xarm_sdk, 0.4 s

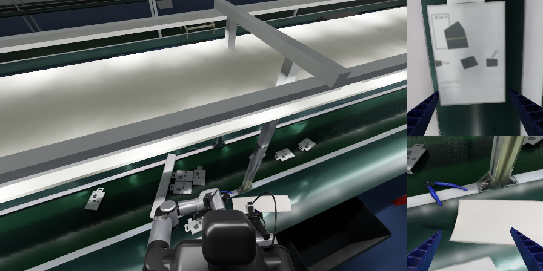R 336 -216 88, 80 12 -59, 14 -99 -2, 103. L 296 32 41, -9 25 -97, 95 33 0, 103. Camera -50 38 1284, 65 0 -76, -2 -100 -2
right.set_servo_cartesian([336.4, -215.6, 88.0, -178.3, -54.0, 6.7])
right.set_gripper_position(850)
left.set_servo_cartesian([296.3, 31.9, 40.9, -179.8, -15.1, 109.0])
left.set_gripper_position(845)

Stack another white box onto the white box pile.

left.set_servo_cartesian([330.2, 60.8, 67.1, -180.2, -16.0, 98.1])
left.set_gripper_position(725)
